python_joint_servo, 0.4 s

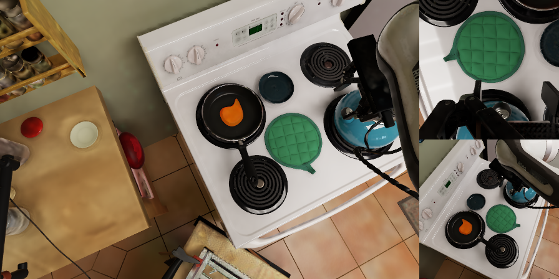R joints 1 13 12 -85 7 94 59, 594 161 245, -13 14 -98, 75 66 0, 70. Camera 217 317 791, 22 14 -97, 52 -85 0
arm.servo_j([0.009, 0.234, 0.214, -1.492, 0.119, 1.647, 1.028])
arm.gripper.move(0.070)

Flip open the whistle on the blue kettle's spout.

finish()
